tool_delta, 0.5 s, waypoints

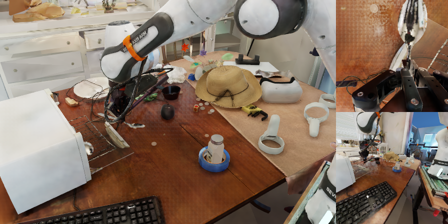R -171 572 820, -8 100 1, -52 -4 -85, 10. Camera 694, 0 55 83, 100 0 0

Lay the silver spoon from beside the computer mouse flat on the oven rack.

R448553506503500530490
